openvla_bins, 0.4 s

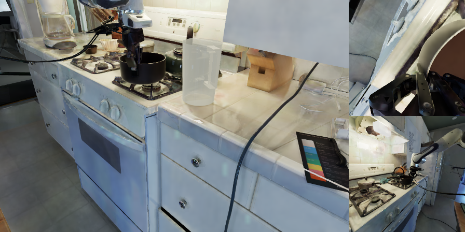R -145 -161 876, -1 86 50, 17 -49 85, 6. Camera 362, 2 -88 -48

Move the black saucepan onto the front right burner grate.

128 128 128 128 128 128 0
